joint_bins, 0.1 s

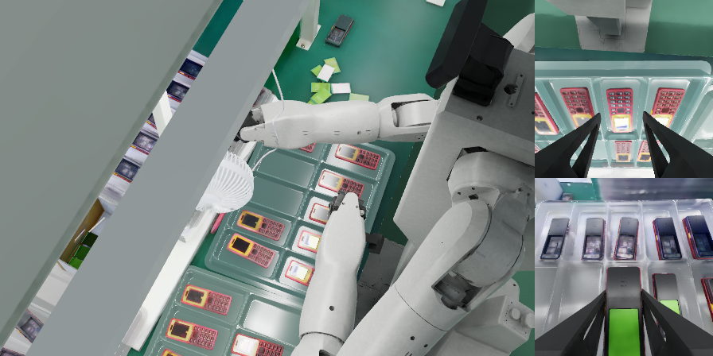R joints -19 -6 32 83 -44 -41 -47, 692 -26 119, 73 -5 -69, -5 -100 2, 49. L joints 28 49 -82 -125 -59 -9 82, 244 85 63, 3 0 -100, -6 100 0, 63. Camera 136 723 1604, 20 -42 -89, -91 -42 0

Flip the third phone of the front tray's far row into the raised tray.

128 128 128 125 129 129 129 86 127 127 127 131 127 130 127 181
